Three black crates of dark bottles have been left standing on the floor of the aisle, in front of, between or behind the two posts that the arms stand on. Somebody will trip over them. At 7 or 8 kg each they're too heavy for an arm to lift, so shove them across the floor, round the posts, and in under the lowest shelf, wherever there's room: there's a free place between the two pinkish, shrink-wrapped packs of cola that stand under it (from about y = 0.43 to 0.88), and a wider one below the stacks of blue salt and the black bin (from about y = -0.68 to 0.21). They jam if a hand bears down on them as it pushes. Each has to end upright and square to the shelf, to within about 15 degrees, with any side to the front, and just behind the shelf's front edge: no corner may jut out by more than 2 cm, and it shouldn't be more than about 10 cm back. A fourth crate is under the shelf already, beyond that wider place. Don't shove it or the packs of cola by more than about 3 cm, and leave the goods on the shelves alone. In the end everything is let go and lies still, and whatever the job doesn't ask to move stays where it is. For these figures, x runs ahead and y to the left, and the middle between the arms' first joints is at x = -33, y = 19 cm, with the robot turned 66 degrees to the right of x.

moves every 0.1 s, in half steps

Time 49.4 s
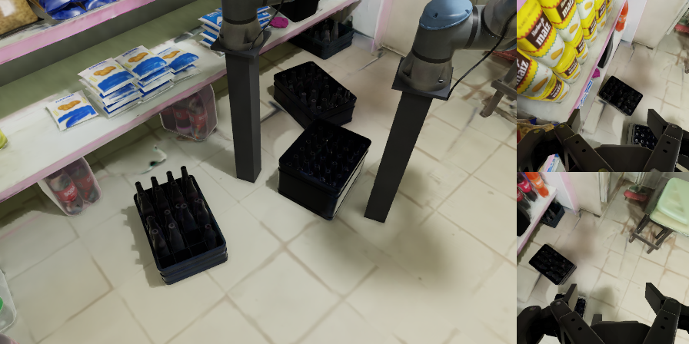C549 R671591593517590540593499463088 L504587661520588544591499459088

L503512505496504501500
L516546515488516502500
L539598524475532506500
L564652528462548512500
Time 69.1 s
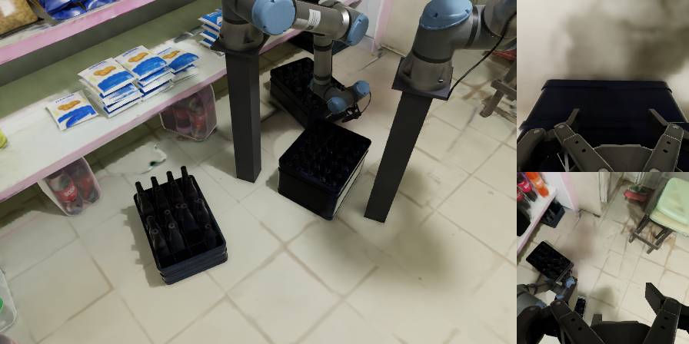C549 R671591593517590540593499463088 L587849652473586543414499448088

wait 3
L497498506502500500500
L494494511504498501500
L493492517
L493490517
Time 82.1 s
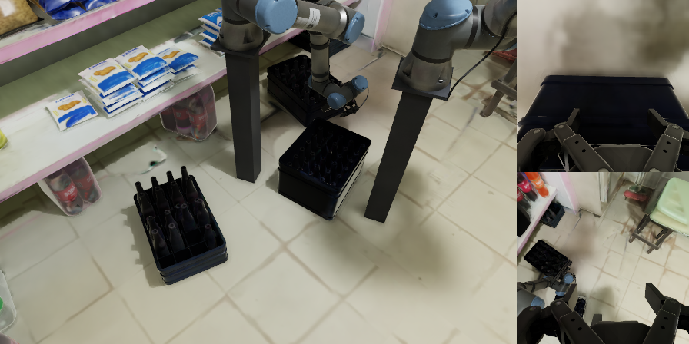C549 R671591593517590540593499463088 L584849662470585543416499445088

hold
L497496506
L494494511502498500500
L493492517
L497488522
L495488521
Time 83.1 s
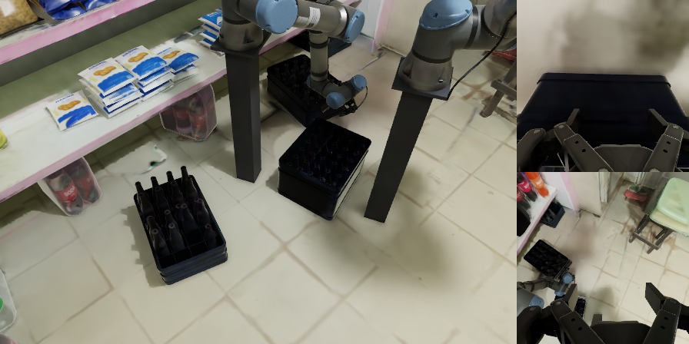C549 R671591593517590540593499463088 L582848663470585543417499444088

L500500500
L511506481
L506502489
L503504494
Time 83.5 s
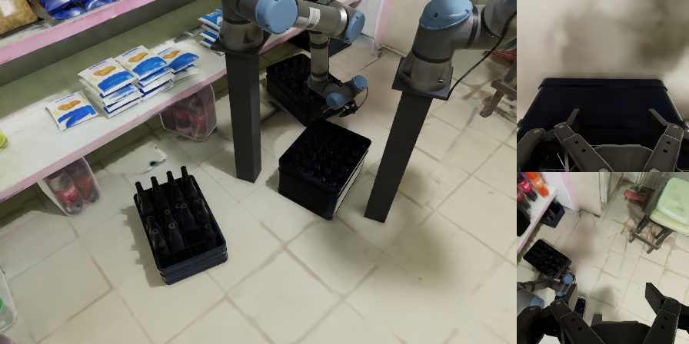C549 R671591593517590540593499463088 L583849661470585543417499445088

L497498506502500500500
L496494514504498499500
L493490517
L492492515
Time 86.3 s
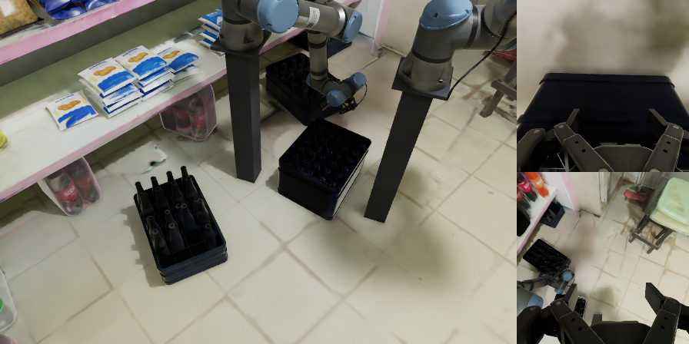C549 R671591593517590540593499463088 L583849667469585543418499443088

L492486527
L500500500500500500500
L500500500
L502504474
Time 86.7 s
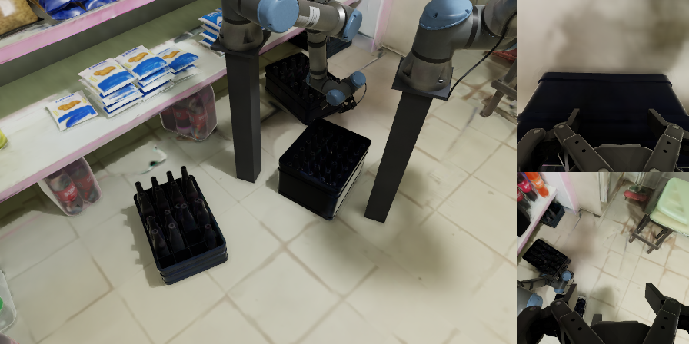C549 R671591593517590540593499463088 L582848668469585543418499443088

L509508467
L511508471
L503504492
L497496506502500502500
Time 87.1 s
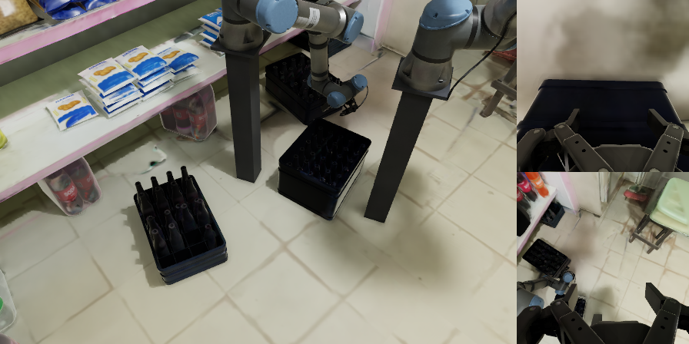C549 R671591593517590540593499463088 L583849664469585543418499443088

L494494511504498501500
L492492515
L493492517
L491492517
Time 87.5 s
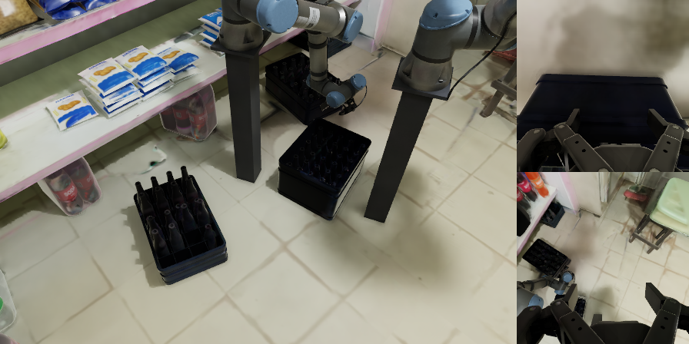C549 R671591593517590540593499463088 L581848666468584544419500442088

L495488519500498500500
L495488519
L495488517
L495488519
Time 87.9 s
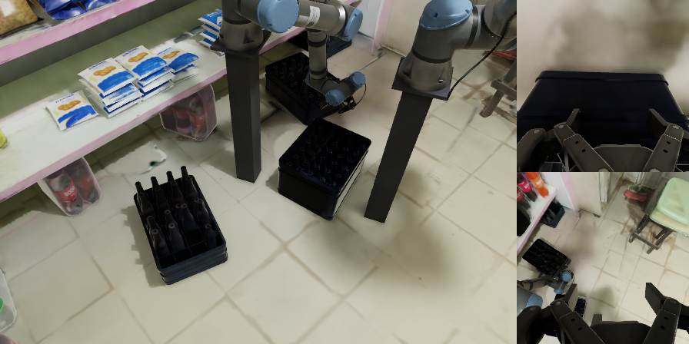C549 R671591593517590540593499463088 L581847667468585543419499442088

L492486523
L500500500500500500500
L500500500
L508508485
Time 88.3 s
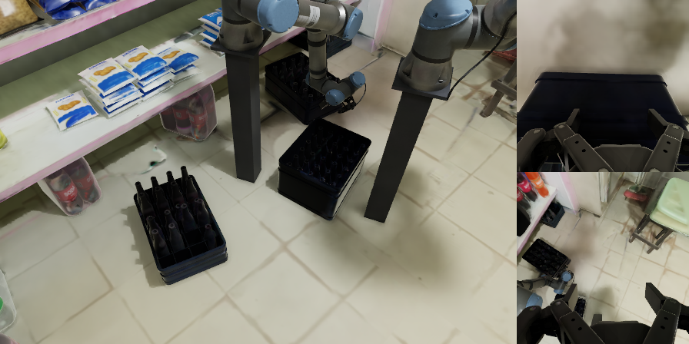C549 R671591593517590540593499463088 L581848667468585543419499442088

L505506491
L503504492
hold
L509508505
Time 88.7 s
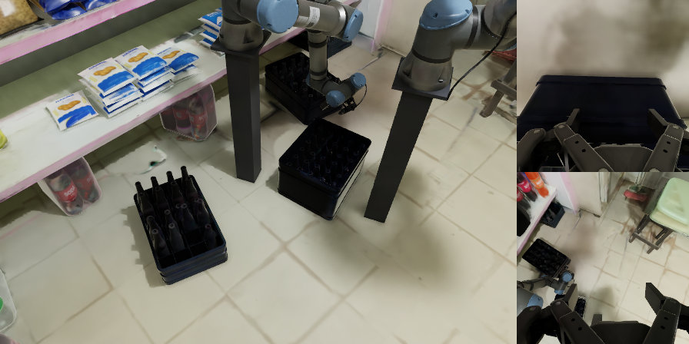C549 R671591593517590540593499463088 L581848666468585543419499442088

L519514509502502500500
L521516509
L509506509
L498498514
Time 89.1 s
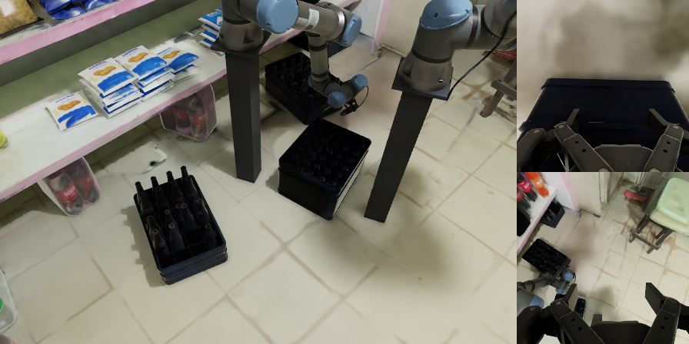C549 R671591593517590540593499463088 L584850667469584544418499443088

L491492517502498500500
L493490517
L495488517
L495488519
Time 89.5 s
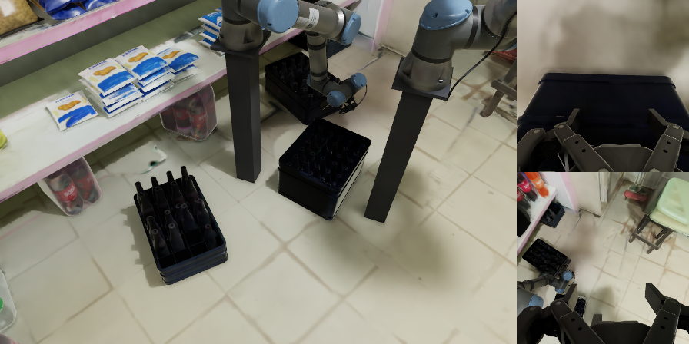C549 R671591593517590540593499463088 L582850669468584544418499442088

L494486523
L492484527502496498500
L492484527
L489482531
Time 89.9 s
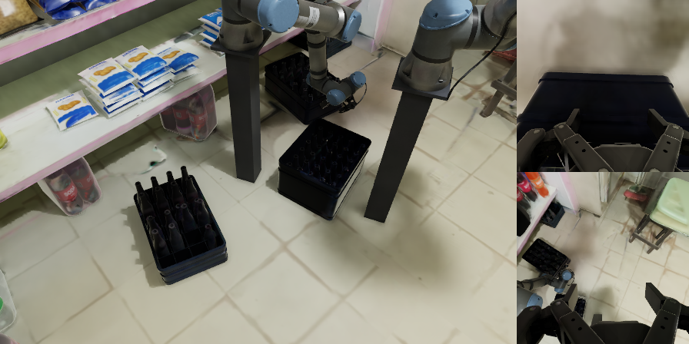C549 R671591593517590540593499463088 L582849669468585543419499441088

L500500500500500500500
L500500500
L506502487
L505500495
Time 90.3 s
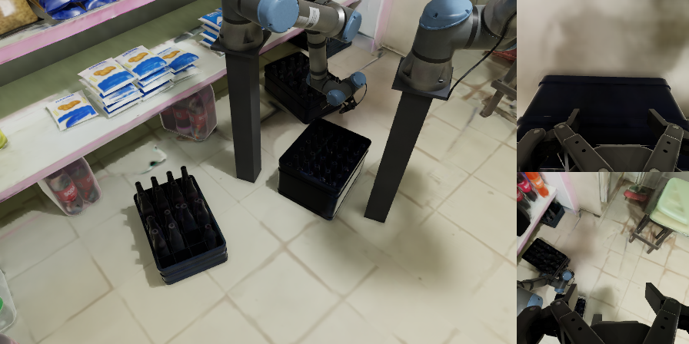C549 R671591593517590540593499463088 L582849669468585543419499441088

hold
L497496506502500500500
L495494509
L492492515
L491492517
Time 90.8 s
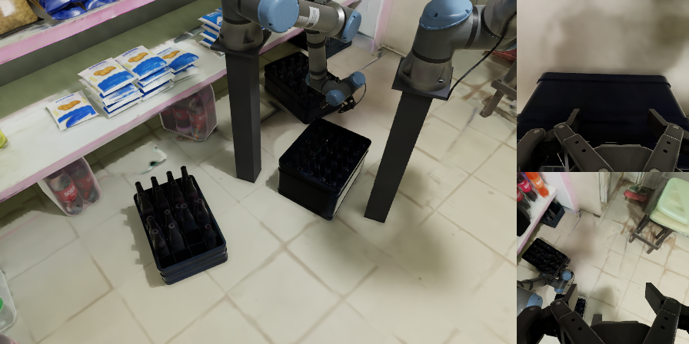C549 R671591593517590540593499463088 L581848670468584543419499441088

L495488519
L495486521
L492484527504496501500
L500500500500500500500
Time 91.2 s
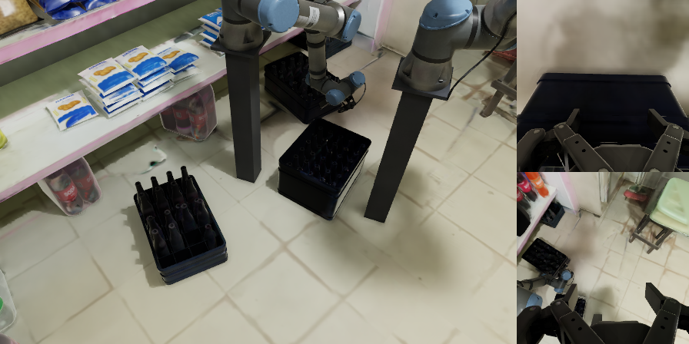C549 R671591593517590540593499463088 L581848670468585543419499442088

L500500500
L507506491
L503502494
hold
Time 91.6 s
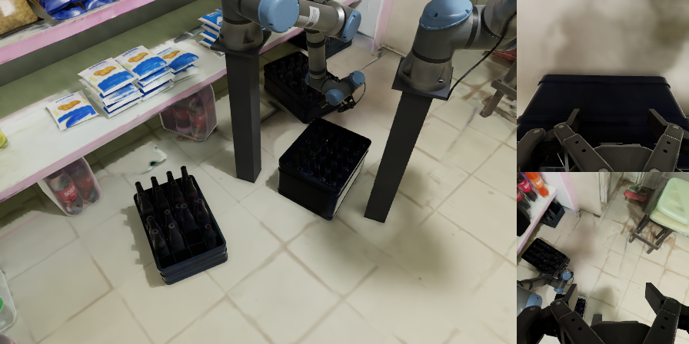C549 R671591593517590540593499463088 L581848670468585543419499442088

hold
L499498506504498501500
L494494511
L492492515
L490490515502498500500
L495488519
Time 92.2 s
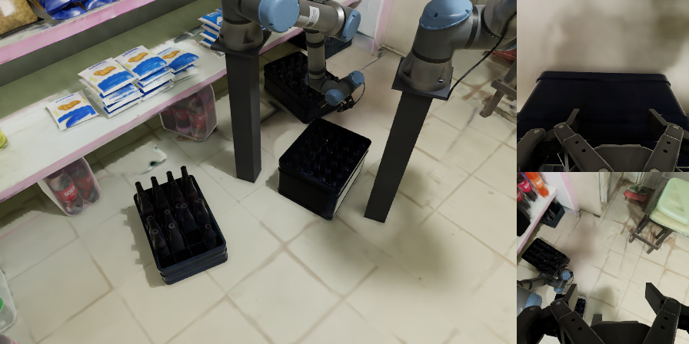C549 R671591593517590540593499463088 L580848671468584543419499442088

L492486525
L500500500500500500500
L500500500
L510508487
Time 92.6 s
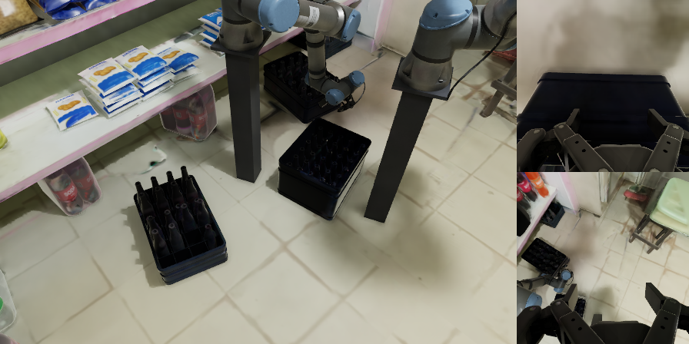C549 R671591593517590540593499463088 L580848670468584543419499441088

L505506491
L503504492
L495498505
L492494511502500500500
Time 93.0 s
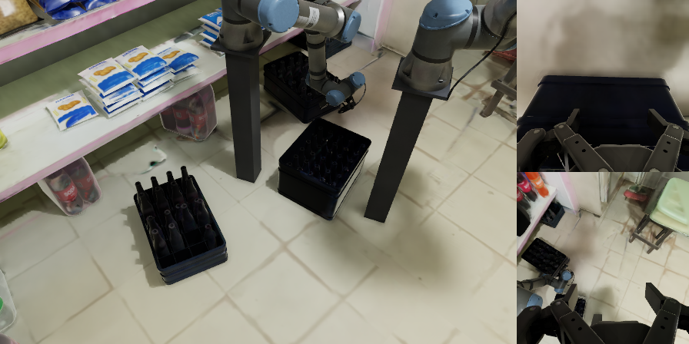C549 R671591593517590540593499463088 L580849670468584543419499441088

L489492517
L493488517502498500500
L493488519
L493486519
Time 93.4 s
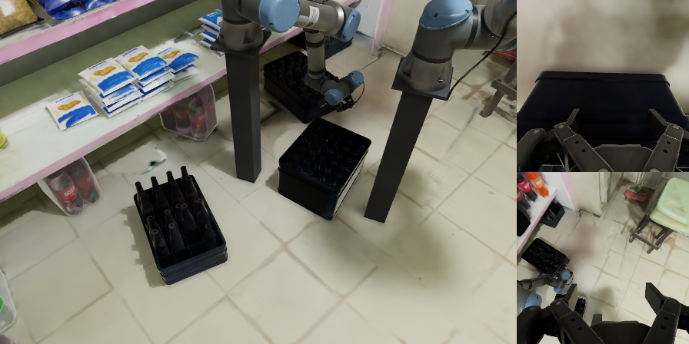C549 R671591593517590540593499463088 L579848671468584543419499441088

L490486525502496498500
L489482531
L489484531
L500500500500500500500
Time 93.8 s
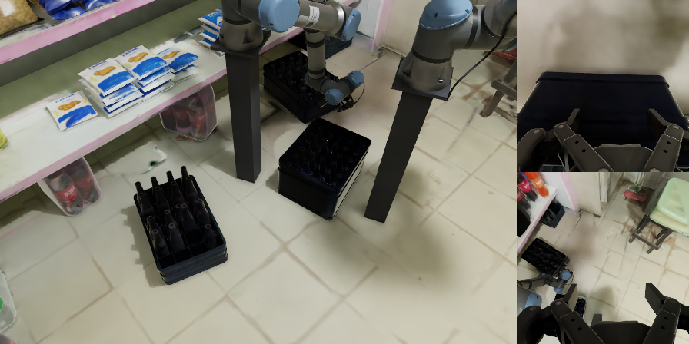C549 R671591593517590540593499463088 L579848671468584543419499441088

L500500500
L513508482
L506504487
L514508500502500500500
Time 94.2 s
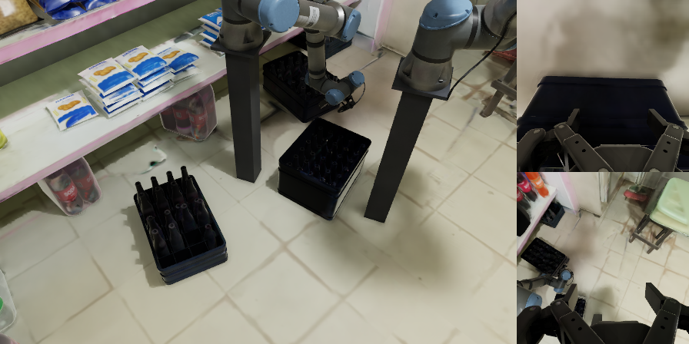C549 R671591593517590540593499463088 L580849670468584543419499441088

L519510509504502501500
L522512512
L510504512
L498498514
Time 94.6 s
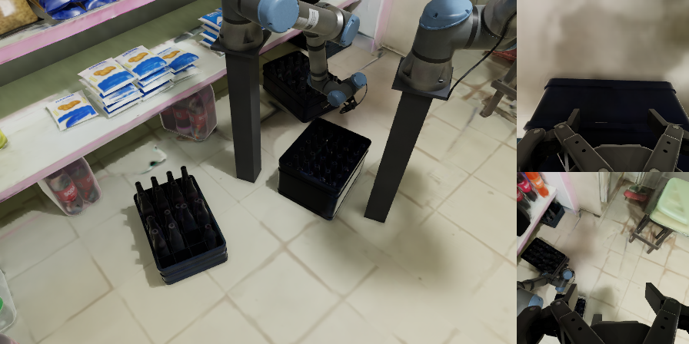C549 R671591593517590540593499463088 L583850672468584544419500441088

L490492515500498500500
L493488519
L495488519
L495488519
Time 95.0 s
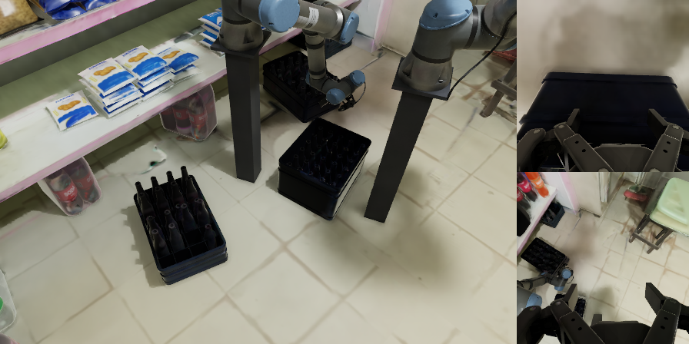C549 R671591593517590540593499463088 L581849674468584544419500441088

L493490519500498500500
L491488521
L493488521
L500500500500500500500
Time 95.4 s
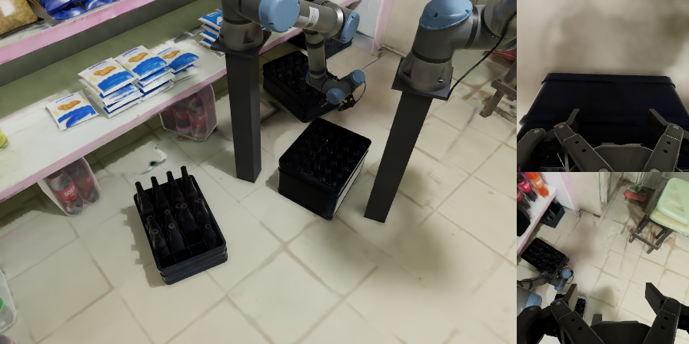C549 R671591593517590540593499463088 L581849674467584543419499441088

L500500500
L508506485
L506504489
L503504492
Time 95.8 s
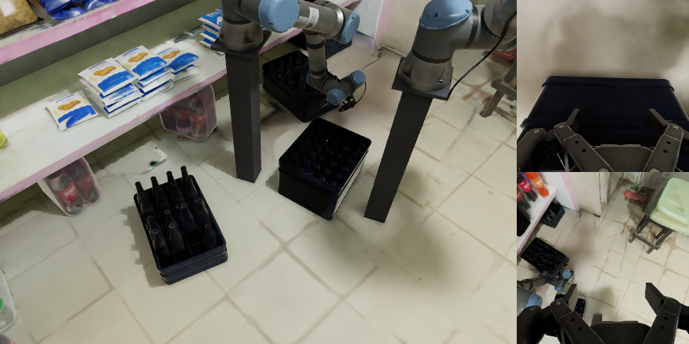C549 R671591593517590540593499463088 L582849672468584543419499441088

hold
L497496506
L494494511502500500500
L491490517
L493488521502498498500
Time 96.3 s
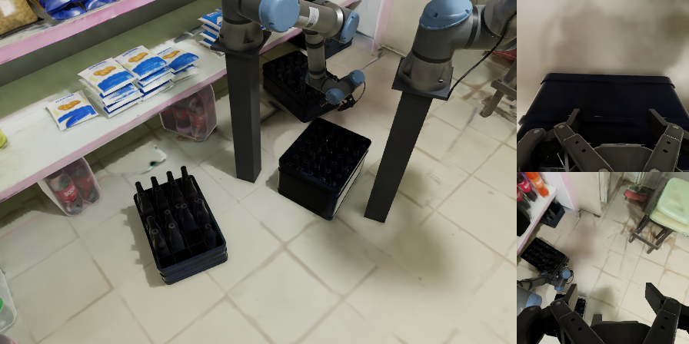C549 R671591593517590540593499463088 L580849674467584544419499441088

L491488519
L493490519
L490486525502496500500
L487484528504496501500
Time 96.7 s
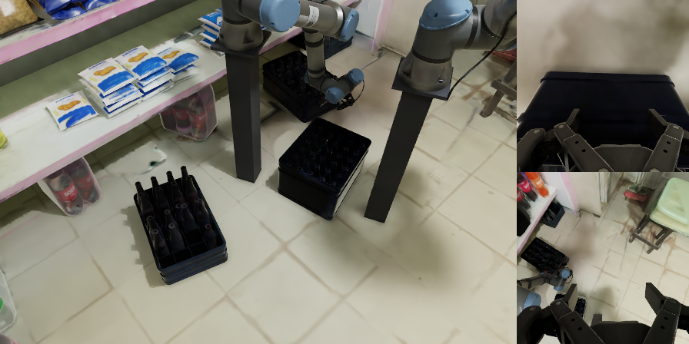C549 R671591593517590540593499463088 L580848674468585543420499441088

L487486528
L500500500500500500500
L500500500
L501502494
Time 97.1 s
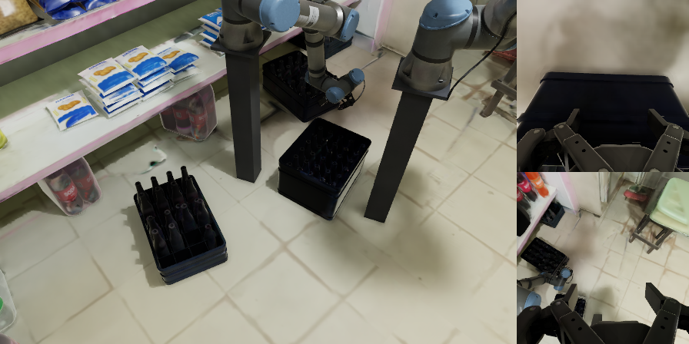C549 R671591593517590540593499463088 L581848674468585543420500440088

L504502488
hold
L495496505500502502500
L494494513
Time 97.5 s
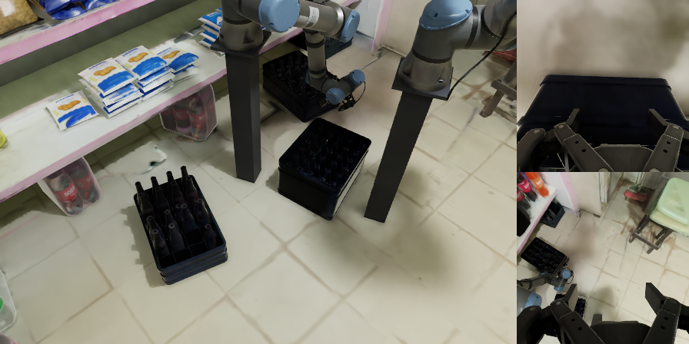C549 R671591593517590540593499463088 L580849673467584543420499440088

L491490519
L493488521
L493488519502498498500
L493486521
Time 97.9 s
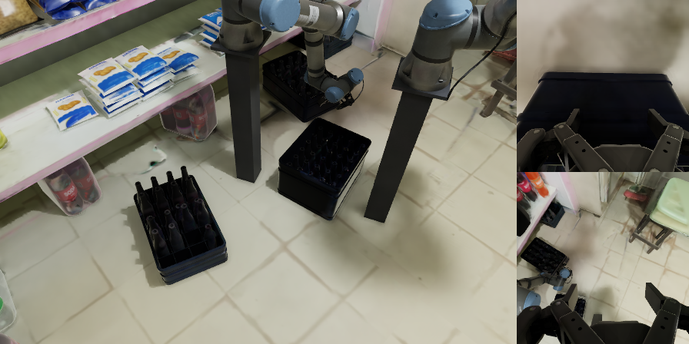C549 R671591593517590540593499463088 L579848674468585542419499441088

L490484527
L500500500500500500500
L500500500
L510508487
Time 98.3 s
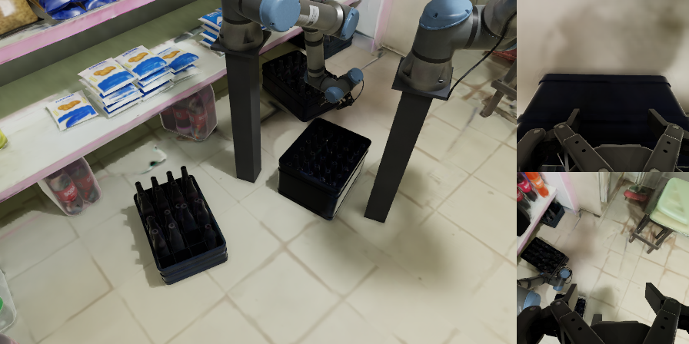C549 R671591593517590540593499463088 L579848674468585542419499441088

L507504493
L503504492
L497498506504498501500
L494494513
